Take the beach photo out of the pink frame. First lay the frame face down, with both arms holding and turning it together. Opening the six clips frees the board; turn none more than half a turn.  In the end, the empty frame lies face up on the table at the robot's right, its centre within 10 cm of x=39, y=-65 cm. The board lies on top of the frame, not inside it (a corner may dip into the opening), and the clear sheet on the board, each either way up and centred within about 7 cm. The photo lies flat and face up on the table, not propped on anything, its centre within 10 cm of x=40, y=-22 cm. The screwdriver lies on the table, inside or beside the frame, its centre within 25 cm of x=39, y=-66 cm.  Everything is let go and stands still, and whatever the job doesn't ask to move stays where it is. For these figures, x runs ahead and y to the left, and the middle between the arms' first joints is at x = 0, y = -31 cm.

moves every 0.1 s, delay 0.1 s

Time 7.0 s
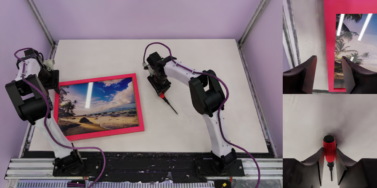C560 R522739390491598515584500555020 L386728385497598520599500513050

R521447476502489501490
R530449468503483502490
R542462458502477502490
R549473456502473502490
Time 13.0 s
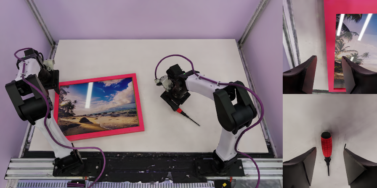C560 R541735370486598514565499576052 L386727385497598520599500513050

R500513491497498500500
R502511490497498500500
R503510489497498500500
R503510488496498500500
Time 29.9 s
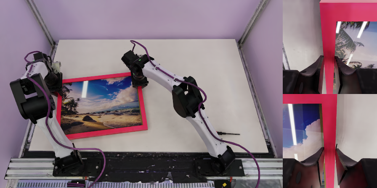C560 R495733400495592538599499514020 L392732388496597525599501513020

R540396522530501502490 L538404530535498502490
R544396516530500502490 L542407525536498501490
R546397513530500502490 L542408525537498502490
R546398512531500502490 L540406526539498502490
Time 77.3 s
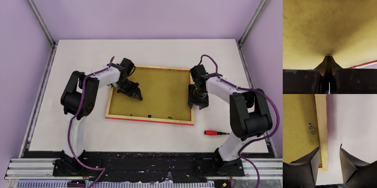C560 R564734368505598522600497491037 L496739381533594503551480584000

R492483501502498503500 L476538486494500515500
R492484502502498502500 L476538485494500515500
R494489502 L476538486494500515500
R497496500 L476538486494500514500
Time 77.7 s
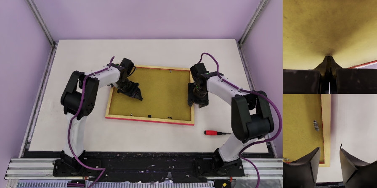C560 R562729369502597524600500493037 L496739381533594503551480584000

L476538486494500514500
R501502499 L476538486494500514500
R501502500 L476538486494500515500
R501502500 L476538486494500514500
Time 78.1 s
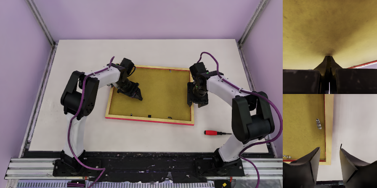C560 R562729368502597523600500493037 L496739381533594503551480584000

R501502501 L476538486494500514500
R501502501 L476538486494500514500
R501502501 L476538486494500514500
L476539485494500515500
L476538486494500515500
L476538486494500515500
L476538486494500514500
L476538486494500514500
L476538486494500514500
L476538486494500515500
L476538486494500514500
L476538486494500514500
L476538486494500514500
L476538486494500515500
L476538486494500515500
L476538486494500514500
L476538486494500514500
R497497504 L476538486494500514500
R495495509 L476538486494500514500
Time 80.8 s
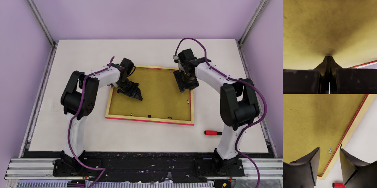C560 R551725389496595532593491536037 L496739381533594503551480584000

R472491549512440492500 L476538486494500514500
R470491550513440492500 L476539486494500515500
R468492550512441493500 L476538485494500515500
R468492549512443493500 L476538486494500515500
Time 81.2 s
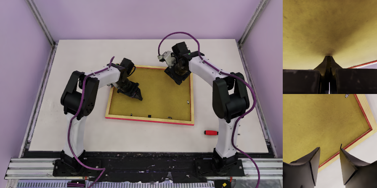C560 R544724406484592536555478580037 L496739381533594503551480584000

R466494550510451495511 L476538486494500514500
R467496547507459496511 L476538486494500514500
R470504538503471497508 L476538486494500514500
R474511529500480498500 L476538486494500515500
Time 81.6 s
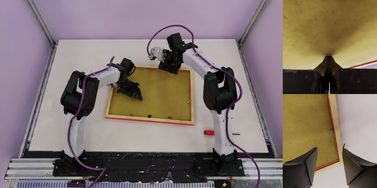C560 R536723423475589539523467591048 L496739381533594503551480584000

R482519512497488499500 L476538485494500515500
R488522502496492500500 L476538486494500514500
R493521495496495501500 L476538486494500514500
R494517495497496501500 L476538486494500514500
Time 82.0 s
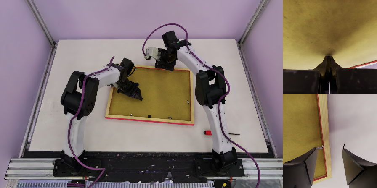C560 R532729429473589536512466593048 L496739381533594503551480584000

R494516495498496502500 L476538486494500514500
R494519495498496502500 L476538485494500515500
R494520494498497502500 L476539485494500515500
R494518495498497502500 L476538486494500514500
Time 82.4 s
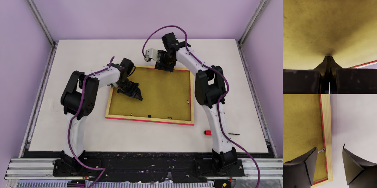C560 R532731429473590535511467594048 L496739381533594503551480584000

R494514496499497502500 L476538486494500514500
R494511496499497502500 L476538486494500514500
R494510495498497502500 L476538486494500515500
R494508495498497502500 L476538485494500515500
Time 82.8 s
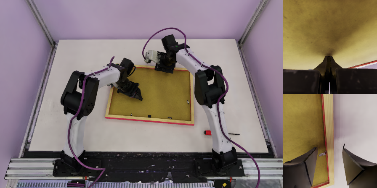C560 R532734429473590535511466593048 L496739381533594503551480584000

R494508495498497502500 L476538486494500514500
R494507495498497502500 L476538486494500514500
R494507495498497502500 L476538486494500514500
R495507495498497502500 L476539485494500515500
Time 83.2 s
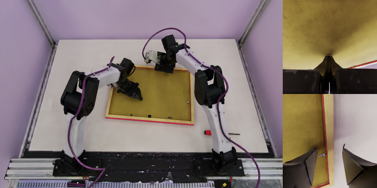C560 R531734429472589535511466594048 L496739381533594503551480584000

R496506495498498501500 L476538486494500515500
R497505496 L476538486494500515500
R498505496 L476538486494500514500
R498505497498499501471 L476538486494500514500
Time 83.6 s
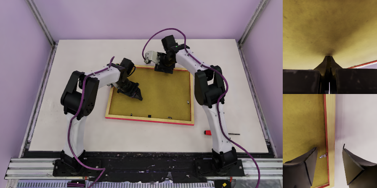C560 R531735429472589535510467594048 L496739381533594503551480584000

R498505498498499501471 L476538486494500514500
R500505500499499501479 L476539485494500515500
R503503504 L476538486494500515500
R505504505 L476538485494500515500
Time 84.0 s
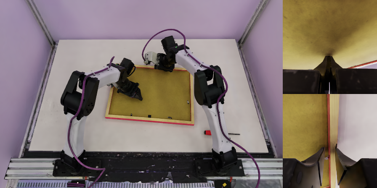C560 R530736429470589533509468594019 L496739381533594503551480584000

R507505507 L476538486494500514500
R511506506499500499500 L476539486494500514500
R515506506 L476538486494500514500
R523507505 L476539485494500515500
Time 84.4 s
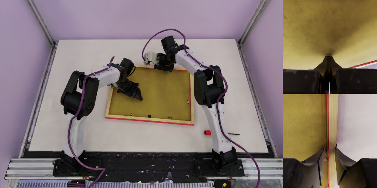C560 R529736429468589533507467594019 L496739381533594503551480584000

R530507504 L476538485494500515500
R537507502499502498500 L476538485494500515500
R543508500498503496500 L476538486494500514500
R549508499498504495500 L476538486494500514500
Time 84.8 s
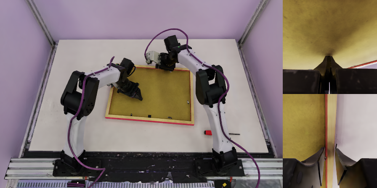C560 R530736430463587533505467594019 L496739381533594503551480584000

R554508497497505493500 L476538486494500514500
R557508495497506492500 L476538486494500515500
R561508494496507490500 L476538485494500515500
R562508494496507490513 L476538485494500515500
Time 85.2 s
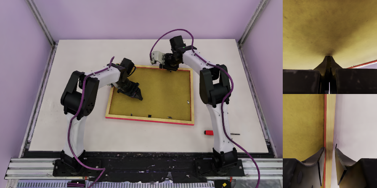C560 R534735430458585533504465594019 L496739381533594503551479584000

R563508493495508489513 L475539484493500515500
R560507491495509488510 L473539483493500515500
R558506489494509488500 L472539483492500516500
R554500488493509487507 L471539481491500516500
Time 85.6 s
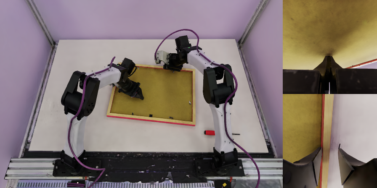C560 R538735431456583535504463593031 L498739382534594505551477583000

R553494489493509487507 L470539480491500516500
R551486489493510488505 L469539480491500516500
R550478488493510488500 L469539479490500517500
R548475489494510488500 L469539479490500517500
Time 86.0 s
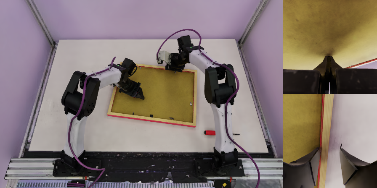C560 R542734430458584533503465593037 L499739382535594505551476582000

R544472491495509489500 L468539480490500517500
R533472493497507492500 L469538480491500517500
R522471496500505494500 L469538480491499517500
R515470500502504495500 L469538480491499517500
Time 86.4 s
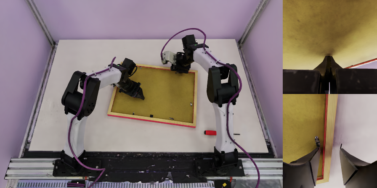C560 R550735427465589529506471596037 L499739382535594505551476582000

R514470502503503496500 L469538480491500517500
R514470502503503496500 L469538480491500517500
R514470503504503496500 L469538480491500517500
R512471505505503497500 L469538480491499517500
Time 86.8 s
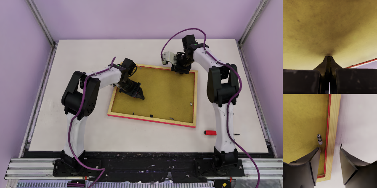C560 R551735426467590527506473596037 L499739382535594505551476582000

R508473508506502499500 L469538480491500517500
R504482507504502500500 L469538480491500517500
R501495504 L469538480491500517500
R499506500 L468538480491500517500
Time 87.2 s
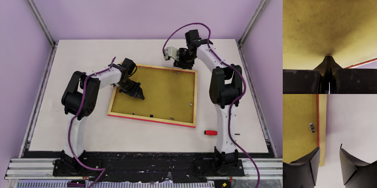C560 R554725428470589534508467594037 L499739382535594505551476582000

R499510497 L469538480491500517500
R499510498 L469538480491499517500
R499509498 L469538480491499517500
R499509498 L469538480491500517500
R499509498 L468538480491500517500
R499509498 L468538480491500517500
R499509498 L469538480491500517500
R499508498 L469538480491500517500
R499508498 L469538480491499517500
R499508498 L469538480491500517500
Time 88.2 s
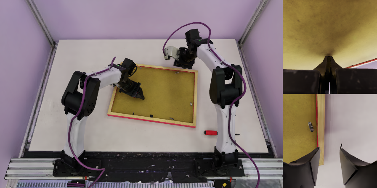C560 R554726428470589533508467594037 L499739382535594505551476582000

R499506499 L469538480491500517500
R499503499 L469538480491500517500
L469538480491499517500
L469538480491499517500
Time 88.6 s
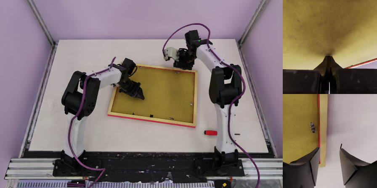C560 R554727428470590532508469595037 L499739382535594505551476582000

L469538480491500517500
R500498495500504501463 L472533482491500517500
R502496489499508502463 L476528484491500517500
R505491474496519504476 L482516489491499517500
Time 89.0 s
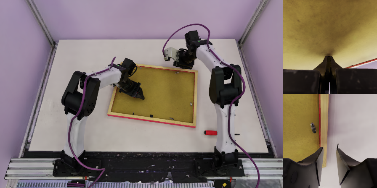C560 R554731426470591530510472595000 L499739382535594505551477583000

R508477465497529505500 L488504493491499517500
R511460456498541506500 L486490495494501516500
R513450454499550506500 L486475496497504515500
R510452455498555506500 L474464490500510513540
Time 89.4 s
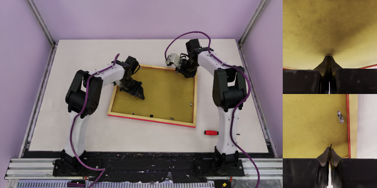C560 R558730409476593527541484590000 L497738382524597499554488584000

R507463454495558505500 L467454486504517510540
R502476456491560504500 L456453478507527509532
R499484454487561503500 L449447474511534507500
R497488454485561503500 L450450475514541506500
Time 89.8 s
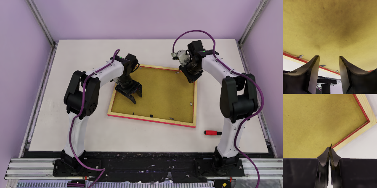C560 R558724397487595529582493557000 L488730376514599497569493572039

R496488454484561502500 L454459477515546506500
R494487458485561503500 L466472481515553506500
R491486463485561504500 L474482483515557506500
R486486471487560506500 L480486485515560506500
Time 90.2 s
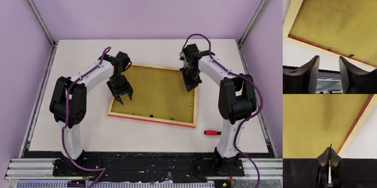C560 R555725386495598518599502512000 L478723370509600502591491541039

R482487478488560508500 L485486488516561504500
R477489484489560510500 L491484492518562502500
R473491487489559512500 L494483495519563500500
R469496488488558513500 L502485496518563499508
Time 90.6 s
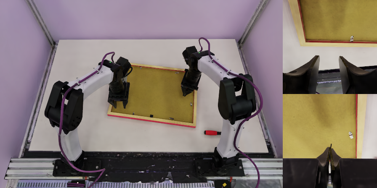C560 R549724381494600507586509450000 L472724362507600506598495479039

R466501487487558514500 L510487498516563497508
R465506491489551512500 L524490499514563495506
R464509497493545511500 L534493498511562494500
R470510503497533508500 L542494496509562492500
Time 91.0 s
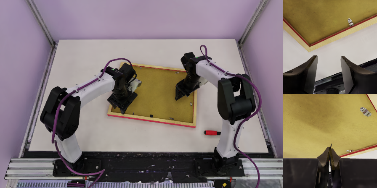C560 R541729376486599498555506417000 L474724359510599509575498434046

R476512506500523506500 L547496494507563491500
R485510508502514503500 L547499494505560491500
R490511508502508501500 L547501495503558491500
R494512505501504500500 L543501499503548490500
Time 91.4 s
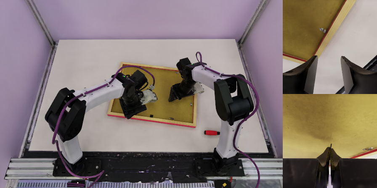C560 R534733377480598501534508406000 L484726355516599502527498404046

R496513502 L539499501503540490500
R499513498 L529500503503528491500
R500511497 L523502504503519491500
R501512495 L518503506502511492500
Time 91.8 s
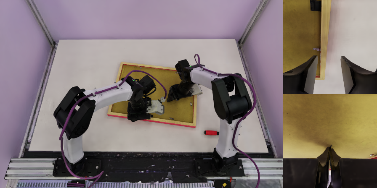C560 R533737378479598502531509405000 L491730353518598495490497401046

R502513493 L515505505502507492500
R504518490 L512509503501505494500
R507523487499499497500 L510512501500504494500
R510528485498499496500 L510511501500503494500
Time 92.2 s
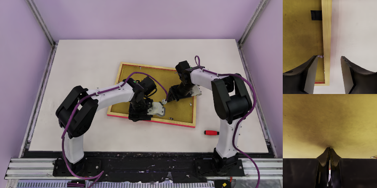C560 R532738378476597504530512405000 L492733354520598495487498401046

R512533483497499494500 L511509502501503494500
R512535482496499493500 L511506502501502494500
R513536482495499491500 L511504502501502494500
R514536481494499489500 L511502502500502494500
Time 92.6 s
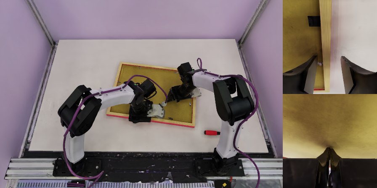C560 R531738378470595508529517406000 L493738354520598496486498401046

R516536481493499488500 L510501501500502495500
R516536481493499488500 L510501501500502495500
R516536481493499488500 L510501501500502495500
R516536481493499488500 L510501501500502495500
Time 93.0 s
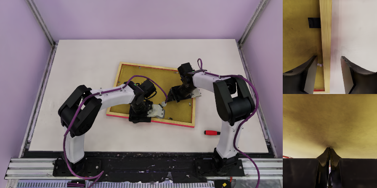C560 R531738378469595508529518406000 L493738354520598496486498401046

R516536481493499487500 L510501501500502495500
R516536481493498487500 L510501501500502495500
R516536481493499487500 L510501501500502495500
R516536481493499487500 L509501501500502495500
R516536481493499487500 L509501501500502495500
R516536481493498487500 L508501501500502495470
R516536481493499487500 L508501501500502495470
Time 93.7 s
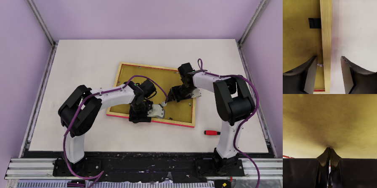C560 R531738378469595508529518406000 L493738355521598497486500401039

R516536481493499487500 L505501499499502496478
R516536480493498487500 L499502495498501498500
R516536481493499487500 L496502496498501498500
R516536481493499487500 L494503495
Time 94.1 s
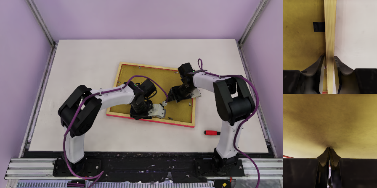C560 R531738378469595508529518406000 L494738355524597498485501401019

R516536481493499487500 L491503495497501499500
R516536481493499487500 L487503495497500499500
R516536480493498487500 L481504496497500500500
R516536481493499487500 L474504497497500502500
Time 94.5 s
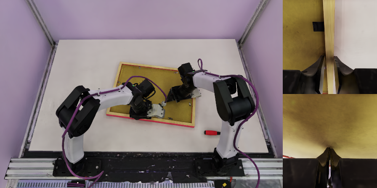C560 R531738378469595508529518406000 L494738355527596498484502401018

R516536481493499487500 L468504499497500503500
R516536481493499487500 L462504500498499506500
R517536480493499486500 L456505501498498508500
R518536480492499486500 L452505501499498510500
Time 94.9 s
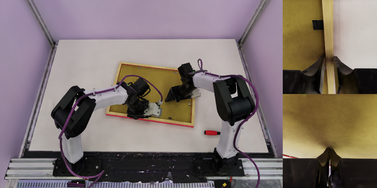C560 R530738379467594509528519406000 L493737356535593495482502402017

R519536479492499485500 L449505500499497511514
R520536478492499484500 L447505500499497512514
R521536478491499484500 L449505500499497513511
R522536478491499484500 L452505500499497514500
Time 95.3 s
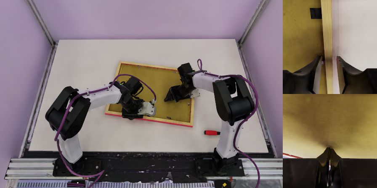C560 R529738380465593511528521406000 L487737357538592495481503402030

R523536477491499483500 L454504499499497514500
R525536477491499483500 L455502498498496515500
R526536477491499482500 L456496497498495515507
R527536476490500482500 L457489497498495515507
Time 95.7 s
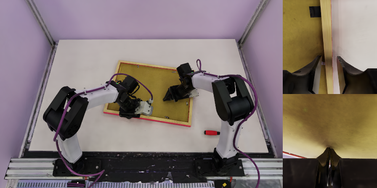C560 R528738380464593511528522407000 L485737358539592495479503402031

R528536475490500482500 L458482497498495515505
R528536475489500482500 L460474499499494515500
R529536475489500482500 L466471500500495513500
R529536475489500482500 L479469502502497508500
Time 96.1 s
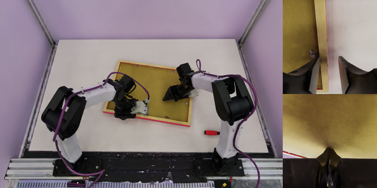C560 R528738380464593512528523407000 L477736357530595492482498402037

R528536475489500482500 L485472502503498506500
R528536474490499482500 L487476502503498505500
R528536474490499482500 L490478504503498504500
R528536475489500482500 L492479507504498503500
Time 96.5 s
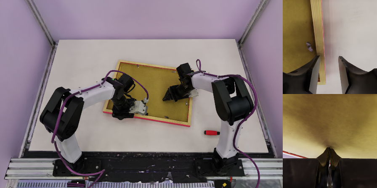C560 R528738380464593512528523407000 L475735356527596491482496402037

R528536475489500482500 L493479508505498502500
R528536475490500482500 L494482507504498501500
R528536475490500482500 L494488503503499501500
R528536475490500482500 L496496501
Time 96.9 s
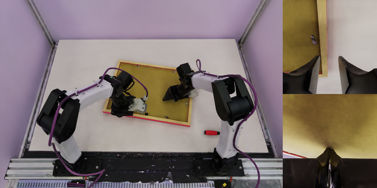C560 R528738380464593512528523407000 L474730358527596495483500401037

R528536475490500482500 L498501499
R528536475490500482500 L500503499
R529536475489500482500 L501502500
R529536475490500482500 L501502500
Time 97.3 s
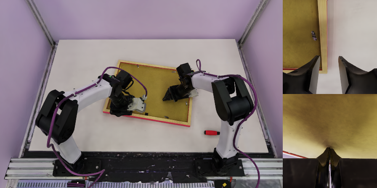C560 R528738380464593512528523407000 L473729358525597496484500401037

R529536475489500482500 L501502500
R528536474490499482500 L501502500
R528536474489499482500 L501502500
R528536474489499482500 L501502500
R528536475490500482500 L501502500
R528536474490499482500 L501502500
R528536474489499482500 L501502500
R528536475489500482500 L501502500
R528536475490500482500 L501502499
R528536475490499482500 L501502499
R528536475489500482500 L500502499
R528536475489500482500 L500502498
R528536475490500482500 L500502498
R528536475490500482500 L499500504499499500500
R528536475489500482500 L498497509
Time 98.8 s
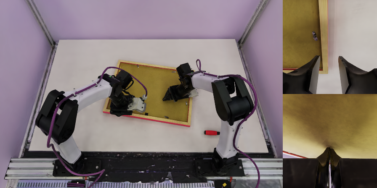C560 R528738380464593512528523407000 L473729358525597496484500401037

R528536475489500482500 L496493522499493500500
R528536475490500482500 L495487534500487500500
R528536475490500482500 L494485545500475499500
R528536475489500482500 L491487547499464500500
